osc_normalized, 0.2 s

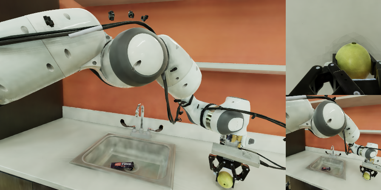R 497 -565 131, -3 0 -100, 28 96 -1, 52. Camera -81 -349 551, 96 25 -16, 26 -96 6

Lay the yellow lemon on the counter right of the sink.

[-0.003, 0.001, -0.001, -0.001, 0.001, 0.007, 0.72]
